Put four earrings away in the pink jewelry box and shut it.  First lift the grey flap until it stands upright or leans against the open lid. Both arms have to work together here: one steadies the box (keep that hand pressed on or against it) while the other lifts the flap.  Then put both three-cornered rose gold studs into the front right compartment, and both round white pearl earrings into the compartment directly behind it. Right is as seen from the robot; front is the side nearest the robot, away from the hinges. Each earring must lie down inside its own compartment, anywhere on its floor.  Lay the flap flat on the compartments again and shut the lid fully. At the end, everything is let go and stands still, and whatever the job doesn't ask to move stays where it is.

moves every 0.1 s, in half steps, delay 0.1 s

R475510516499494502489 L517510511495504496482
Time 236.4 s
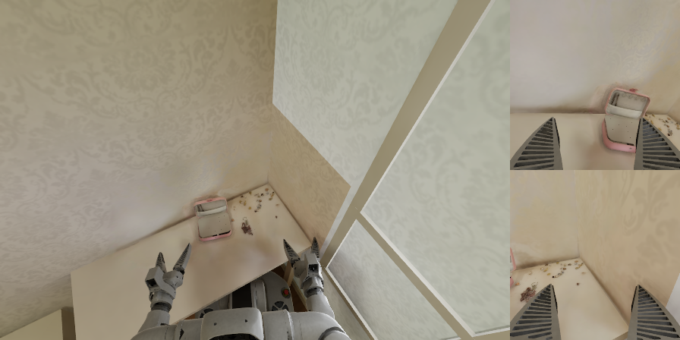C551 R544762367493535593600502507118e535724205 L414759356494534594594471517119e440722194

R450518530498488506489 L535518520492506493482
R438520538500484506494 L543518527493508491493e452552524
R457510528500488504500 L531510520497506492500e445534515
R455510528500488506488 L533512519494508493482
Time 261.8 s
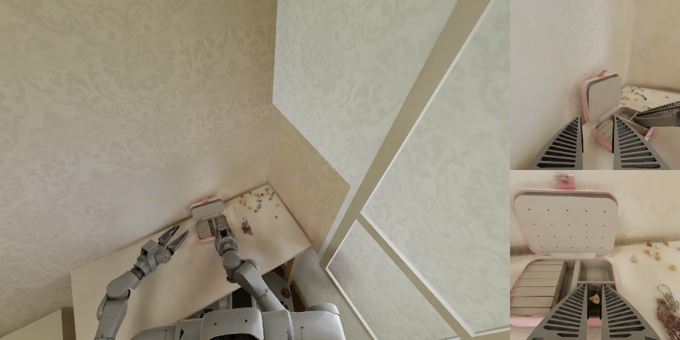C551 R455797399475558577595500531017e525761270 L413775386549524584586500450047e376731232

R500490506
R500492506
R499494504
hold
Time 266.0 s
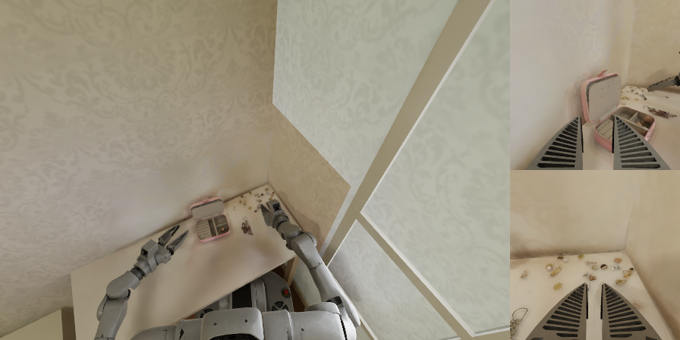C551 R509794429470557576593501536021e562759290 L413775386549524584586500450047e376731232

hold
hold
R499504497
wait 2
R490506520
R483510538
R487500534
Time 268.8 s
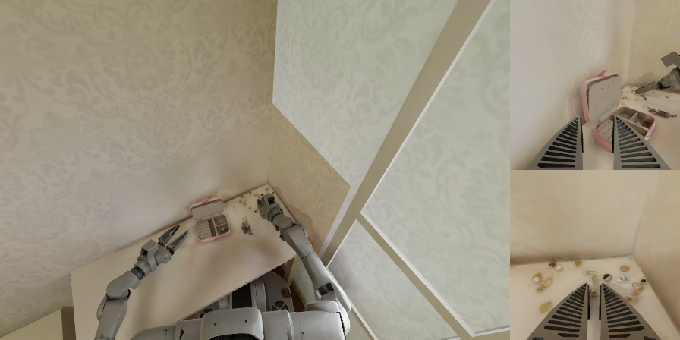C551 R504800441470557576593501536013e557758299 L413775386549524584586500450047e376731232

R500502500500500500495
R500502500500500500495
R500502500500500500495
R500502500500500500495
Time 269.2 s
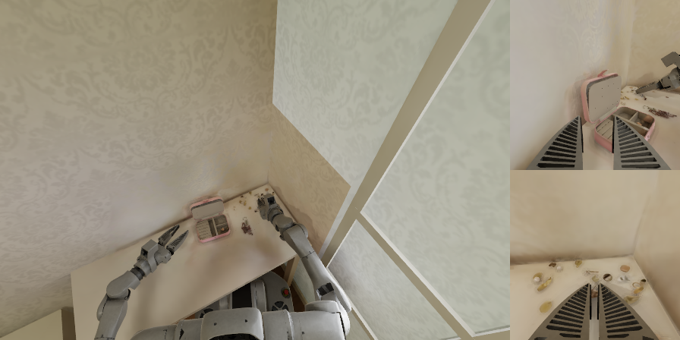C551 R504800441470557576593501536009e557758299 L413775386549524584586500450047e376731232

R500502500500500500495
R500502500500500500508
hold
hold
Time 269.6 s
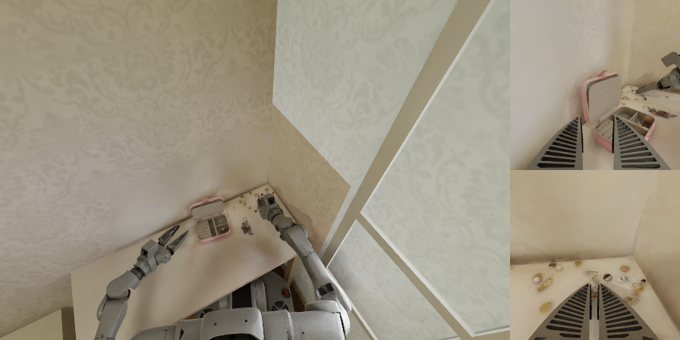C551 R504800441470557576593501536009e557758299 L413775386549524584586500450047e376731232

hold
R501494498
R501488498
R500480500
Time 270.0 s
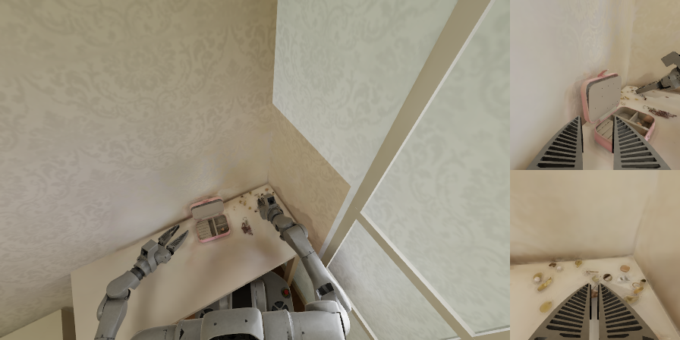C551 R504799441470557576593501536010e557758299 L413775386549524584586500450047e376731232

R501476503
R499480504
R499488504
R499494502
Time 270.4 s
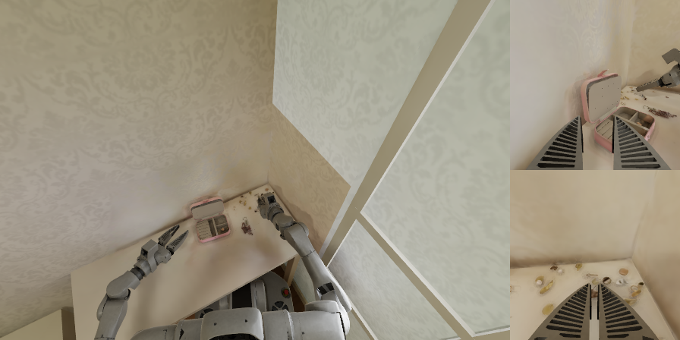C551 R504797440470558576593501536010e557758300 L413775386549524584586500450047e376731232

R499494502
R499494502
R499494502
hold
hold
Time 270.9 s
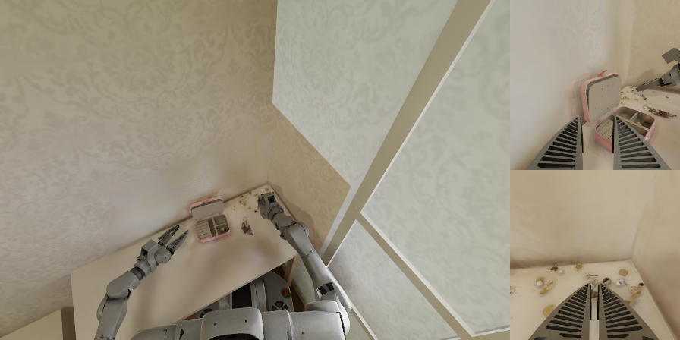C551 R504797441470557576593501536010e557758299 L413775386549524584586500450047e376731232

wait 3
R491484479
R482468459500502500500
R464478443500504500500
R452492441502504501500
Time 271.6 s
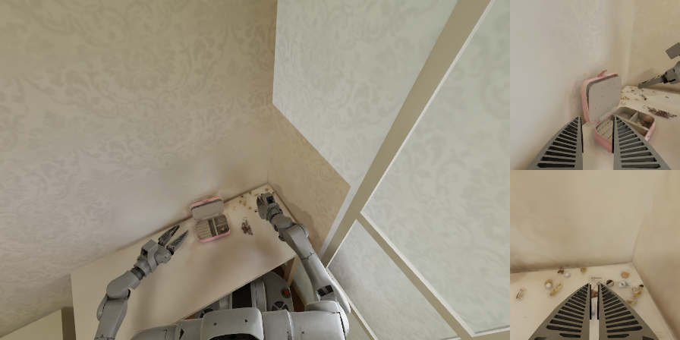C551 R501791435472557578594500534010e555759296 L413775386549524584586500450047e376731232

R445500438
R468504462
R469502463500504500500
R460498453502506501500
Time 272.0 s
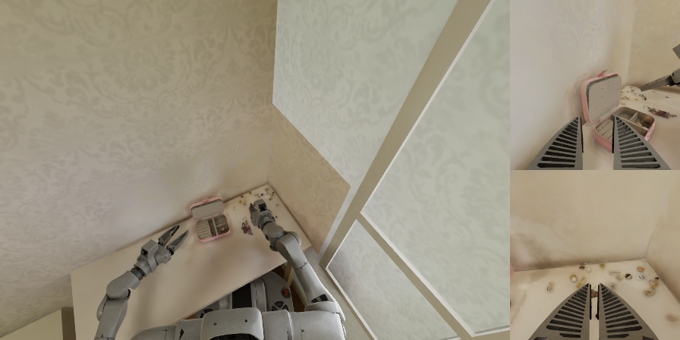C551 R493790427473556579595500532009e549762289 L413775386549524584586500450047e376731232

R446498441502504501500
R471500463
R471498463
R462496453500504500500
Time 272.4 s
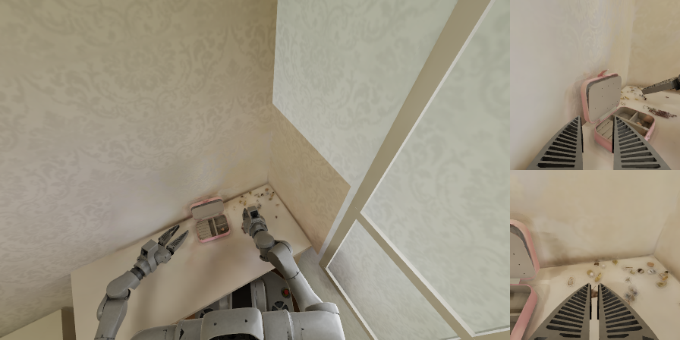C551 R486788418475554580595500530009e544763282 L413775386549524584586500450047e376731232

R449496442502504501500
R471500465e493502474
R469500469
R456498459
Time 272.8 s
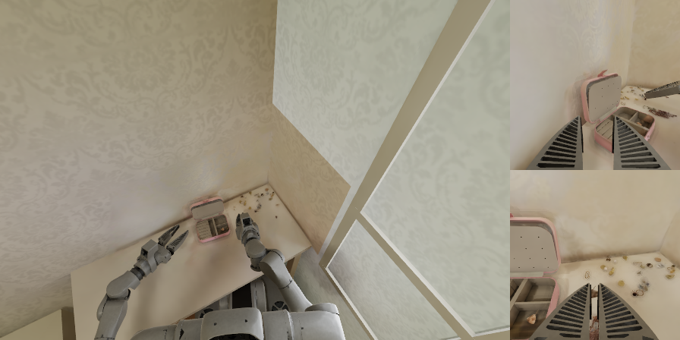C551 R478788409476554581596500529009e539763276 L413775386549524584586500450047e376731232

R450496453
R450498457
R446502458
R450504463499498502500
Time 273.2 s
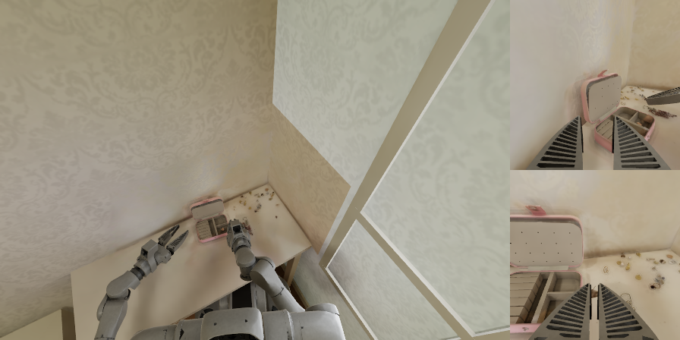C551 R465787399475554581596500529009e535763271 L413775386549524584586500450047e376731232

R460510472497496501500
R467514479e470494478
R470514482498498499500e466494476
R468514477
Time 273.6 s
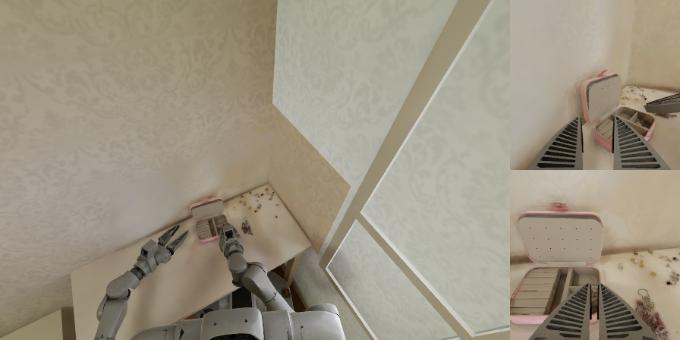C551 R459789396474554580595501531009e531762268 L413775386549524584586500450047e376731232

R480510484
R491514495498500499500
R497516503
R499514504498500499500
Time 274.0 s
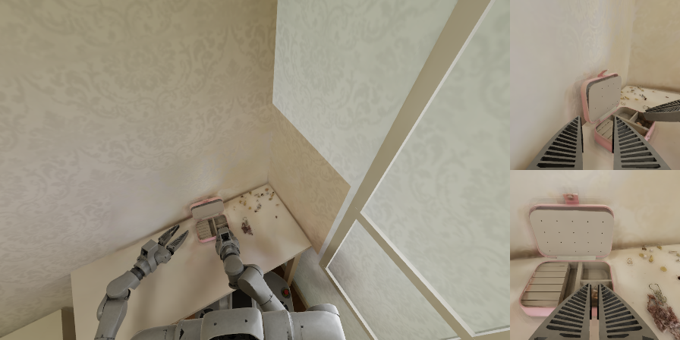C551 R456791394473556578595501532009e528762266 L413775386549524584586500450047e376731232

R500510506e485498499
R498510506498500499500e485496499
R498516499
R500514500
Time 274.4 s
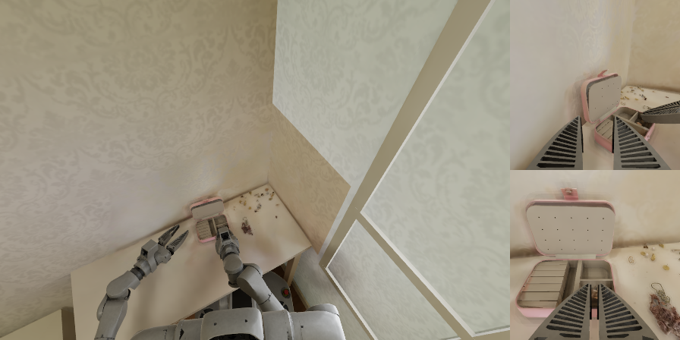C551 R456793395474557578595501532009e527762267 L413775386549524584586500450047e376731232

R499508502
R499502502498500499514
R499500502498500499507
hold
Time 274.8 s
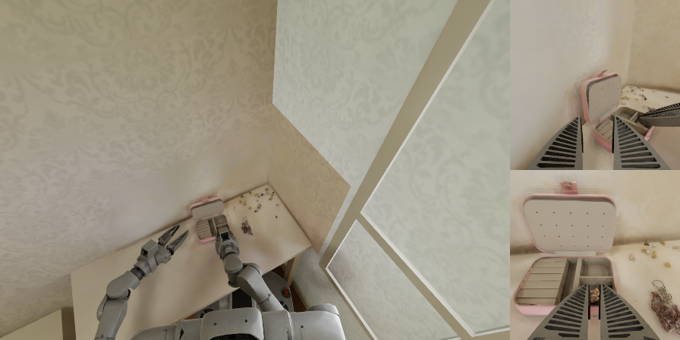C551 R456794395474558577595501532018e527761267 L413775386549524584586500450047e376731232

hold
hold
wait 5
R509474493506502502500
R517446485512502502500
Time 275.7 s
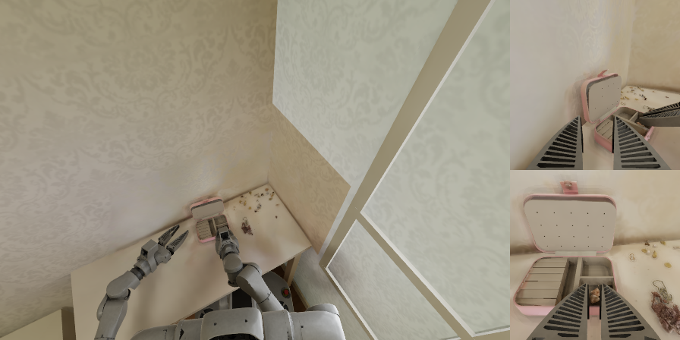C551 R457792395474557578595501531017e528762267 L413775386549524584586500450047e376731232

R539458498510498502500
R561482515506494502500
R562494517502490501500
R556500522501490498495
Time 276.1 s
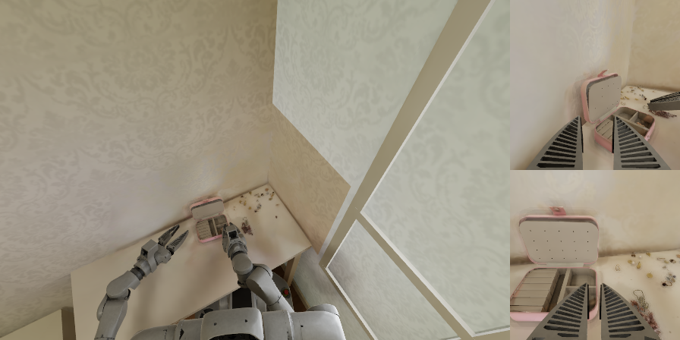C551 R467786397470552580594501534017e536763267 L413775386549524584586500450047e376731232

R555500534501492498495
R551498539500492500500
R545496545500494500500
R542498553501494498500
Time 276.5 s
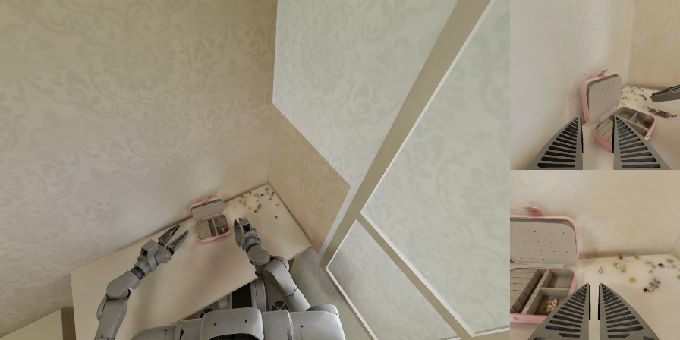C551 R478786405466552578592501539012e545763273 L413775386549524584586500450047e376731232

R537500553501494498500
R533506558
R525510557498496499500
R520508553
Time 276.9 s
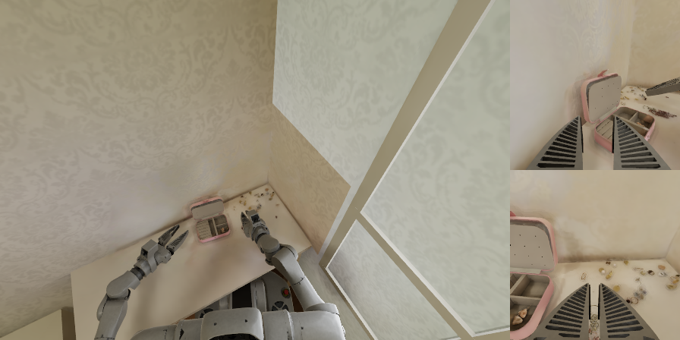C551 R485788417464554576591501542012e550763282 L413775386549524584586500450047e376731232

R514502535
R501508524
R492514521500498500500
R491516518e505496519
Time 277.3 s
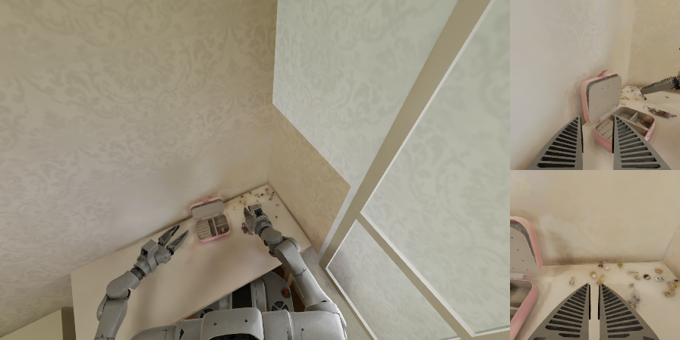C551 R486791422464554576591501542012e551762286 L413775386549524584586500450047e376731232

R495510518
R495510513
R495508509
R495506509
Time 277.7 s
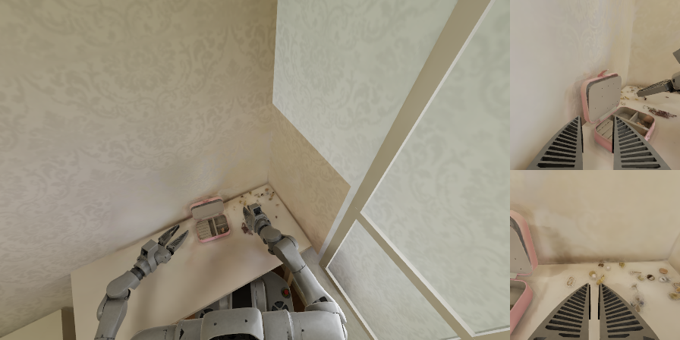C551 R485793425464554576591501543012e551762289 L413775386549524584586500450047e376731232

R496504509
R495504509501500498500
R495506509
R496502505
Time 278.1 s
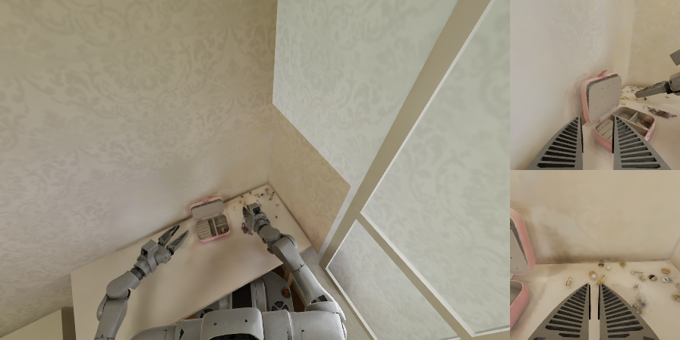C551 R484795426464555576591501542012e551762290 L413775386549524584586500450047e376731232

hold
R497498501
R497498501
hold
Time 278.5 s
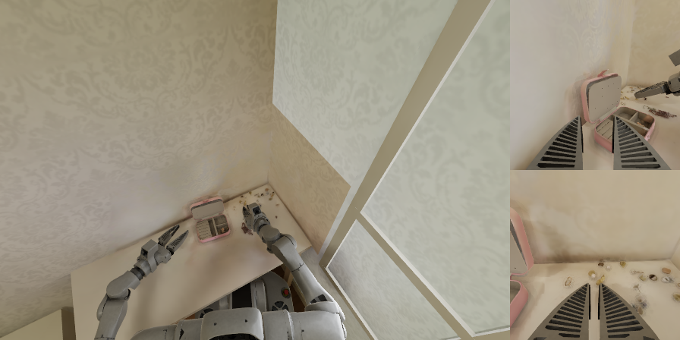C551 R484795426464555576591501542012e551761290 L413775386549524584586500450047e376731232

hold
hold
R488504521
R477508538
R483500532
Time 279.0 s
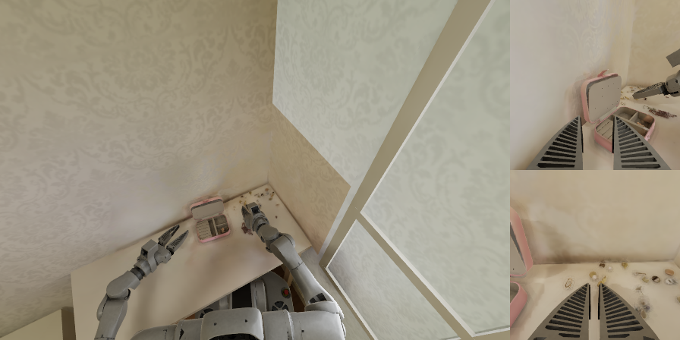C551 R482796429464555576590500543012e549761292 L413775386549524584586500450047e376731232

R487498529499500502504
R485504527
R485502527
R488502521
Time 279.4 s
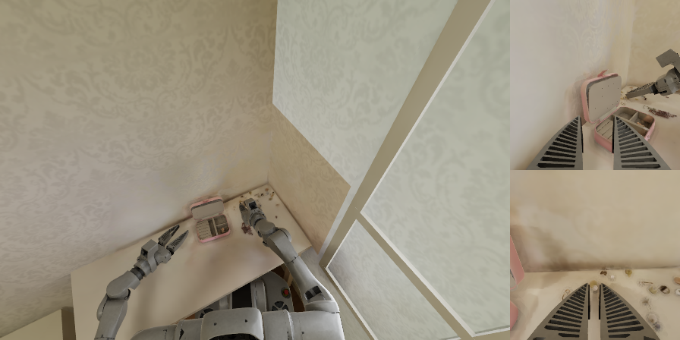C551 R479797434464555575590501543014e546760297 L413775386549524584586500450047e376731232

R492504516
R494506510
R496508509
R497508507
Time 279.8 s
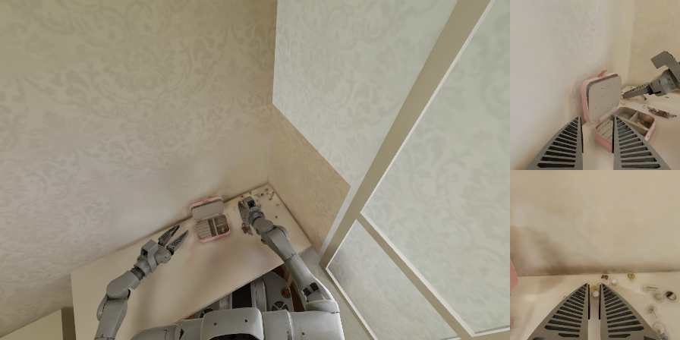C551 R478799437464555575590501543014e545760299 L413775386549524584586500450047e376731232

R498506506
R499504504
R499504502
R499504502
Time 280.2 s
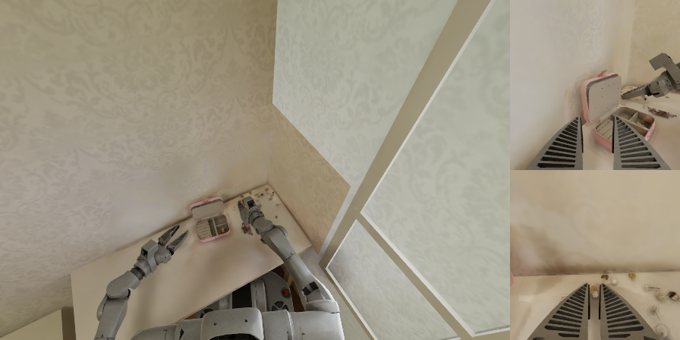C551 R478800438464555575590501543014e545759300 L413775386549524584586500450047e376731232

R499506502
hold
hold
R501502498501500498495
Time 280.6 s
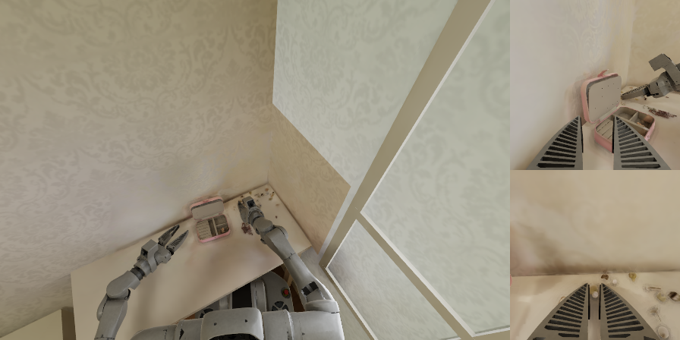C551 R478800438464554576590501543014e545759300 L413775386549524584586500450047e376731232

R501502498501500498495
R503502499500500500495
R502502501500500500495
R502502501500500500495
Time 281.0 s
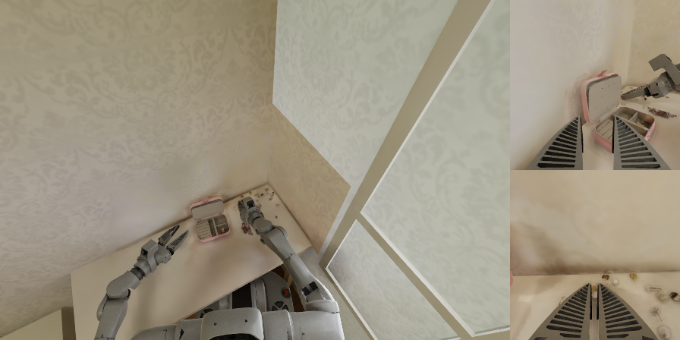C551 R477800438464554576590501543006e545759299 L413775386549524584586500450047e376731232

R503502499500500500495
R503502499500500500495
R502502501500500500495
R502502501498500499508
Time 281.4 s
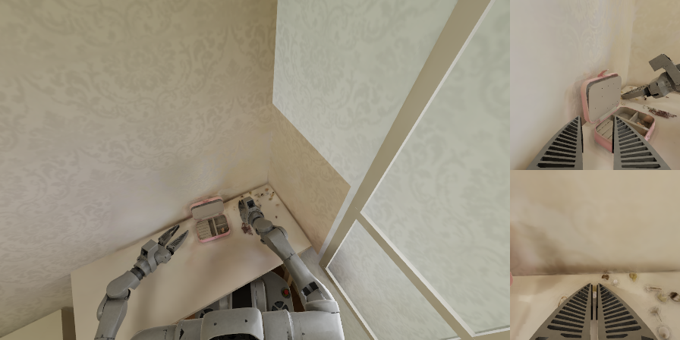C551 R478800438464554576590501543006e545759299 L413775386549524584586500450047e376731232

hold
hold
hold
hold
